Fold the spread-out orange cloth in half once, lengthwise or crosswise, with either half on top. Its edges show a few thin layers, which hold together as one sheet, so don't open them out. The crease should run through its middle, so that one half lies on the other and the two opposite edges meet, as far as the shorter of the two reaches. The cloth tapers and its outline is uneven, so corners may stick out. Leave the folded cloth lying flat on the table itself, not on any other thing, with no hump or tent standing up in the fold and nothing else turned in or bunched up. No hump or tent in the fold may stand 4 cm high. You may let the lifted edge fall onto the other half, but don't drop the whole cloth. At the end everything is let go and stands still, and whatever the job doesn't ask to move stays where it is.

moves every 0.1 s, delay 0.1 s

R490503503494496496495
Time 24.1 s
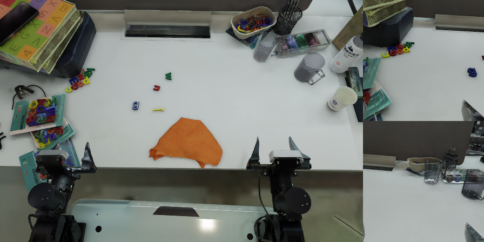C567 R563677313501502600599488499088 L414687311501516599600497499088

R481507506488491492495
R477507507486489489493
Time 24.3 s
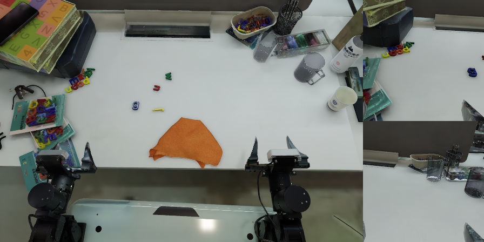C567 R559678314495510599599485506084 L414687311501516599600497499088

R476507507486489489495
R476508507486489489492
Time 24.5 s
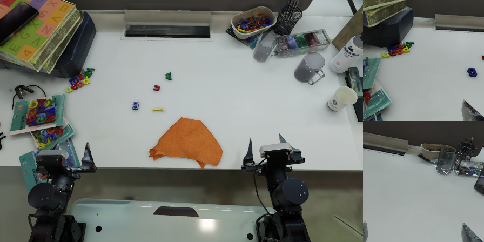C567 R556680315490517598597480513081 L414687311501516599600497499088

R477508507486490489494
R478508507486490488492
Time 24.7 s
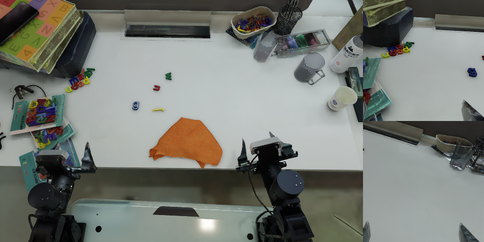C567 R549682317483530594593474525075 L414687311501516599600497499088

R478508507486490488494
R478508507485490489492
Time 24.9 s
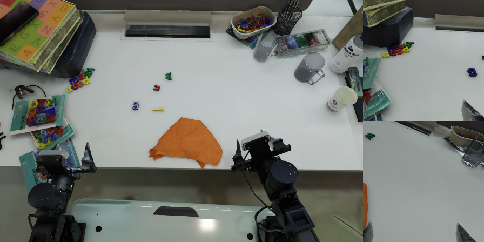C567 R544684318479540589589469535070 L414687311501516599600497499088

R478508507485489489494
R478508507486489489492
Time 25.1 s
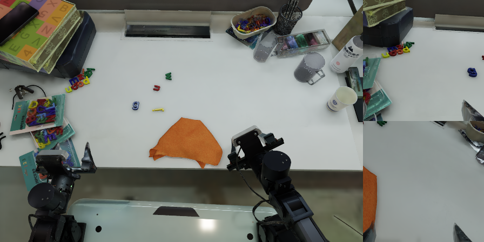C567 R540685319476551583583467544065 L414687311501516599600497499088

R477509506486489489495
R477509506485489489493
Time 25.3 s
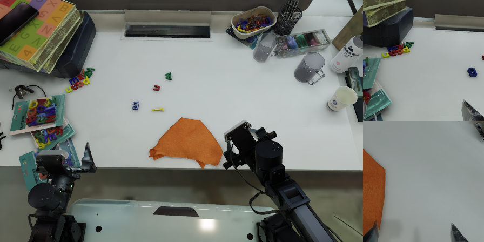C567 R537686320475558578579466551062 L414687311501516599600497499088

R477509505485489489494
R477509505485488489492
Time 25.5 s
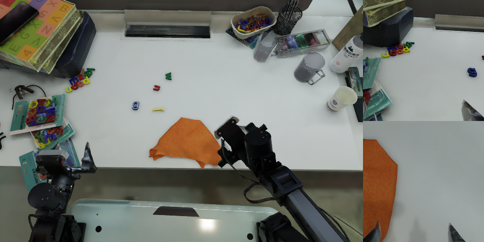C567 R531689322474569567571466562056 L414687311501516599600497499088

R478509504485488489494
R478509504484488489492
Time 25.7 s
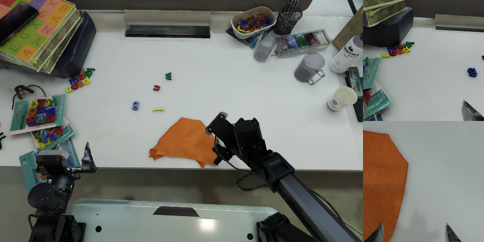C567 R526690323474577559563467570052 L414687311501516599600497499088

R477510503484488489494
R486507500490492493500
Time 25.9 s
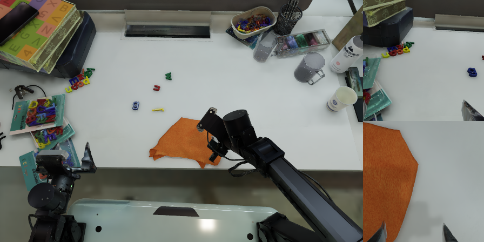C567 R522692325476584549556470578047 L414687311501516599600497499088

R489506499491493494495
R488505501490493493495
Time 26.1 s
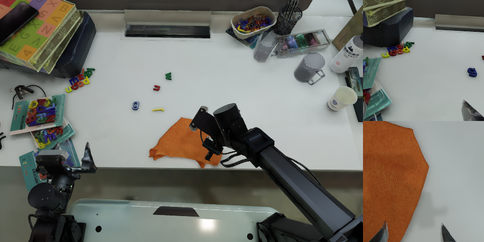C567 R520693325478587544552472581044 L414687311501516599600497499088

R486505501490493493500
R492504498493495496500
